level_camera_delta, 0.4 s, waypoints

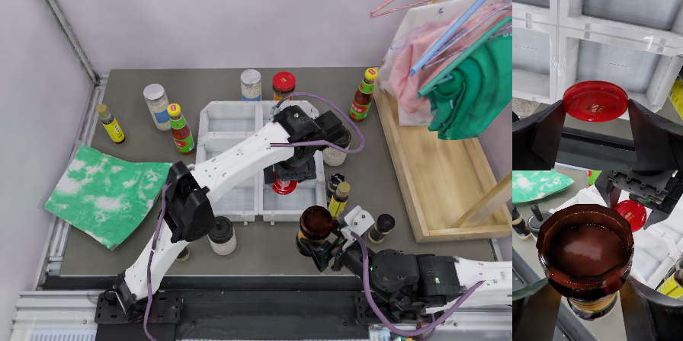R 106 764 286, -68 16 72, 73 4 68, 57. L 50 824 444, -16 92 35, 98 11 16, 65. Camera 969, -2 87 49, 100 2 0

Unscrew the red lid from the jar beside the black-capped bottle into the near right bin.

R500510502500502496459 L498516500503515519460
